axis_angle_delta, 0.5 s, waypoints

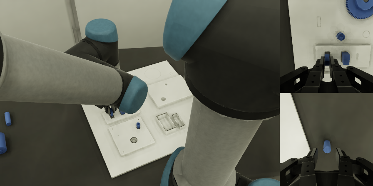R 345 -376 79, 0 1 -100, 0 -100 -1, 34. L 426 14 55, 0 0 -100, 25 -97 0, 9. Camera -127 22 700, 68 -13 -72, -17 -98 1

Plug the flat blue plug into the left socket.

right position: 0.1 -0.1 0.1; rotation: -0.19 -0.91 -0.37 0.2; gripper: 3.4
left position: -0.1 0.0 -0.6; rotation: 0.42 0.69 0.59 0.1; gripper: 0.0
